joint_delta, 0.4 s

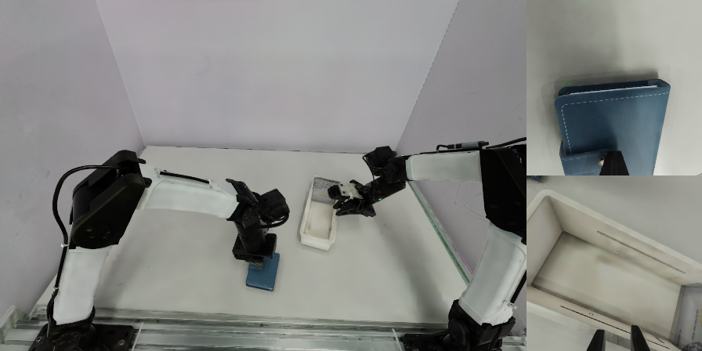R joints 14 106 67 -34 -36 -81, 349 -210 82, 10 63 -77, 97 11 21, 17. L joints -60 120 85 -46 7 -50, 195 22 35, -2 -20 -98, -20 -96 20, 0. Camera -183 19 664, 76 0 -65, 2 -100 2

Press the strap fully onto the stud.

R415577628463447564504 L500503496474488492500
